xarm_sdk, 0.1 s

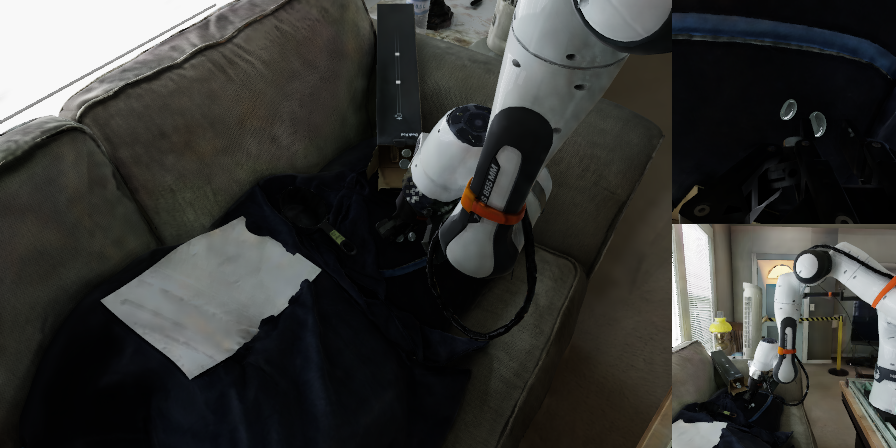R 571 -135 91, 33 -10 -94, 20 98 -3, 26. Camera 213 398 818, 46 -48 -74, -72 -69 0
arm.set_servo_cartesian([571.2, -134.7, 91.4, -178.2, 19.9, 168.8])
arm.set_gripper_position(254)

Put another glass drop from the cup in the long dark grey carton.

arm.set_servo_cartesian([574.1, -137.3, 83.6, -178.2, 19.8, 169.0])
arm.set_gripper_position(257)
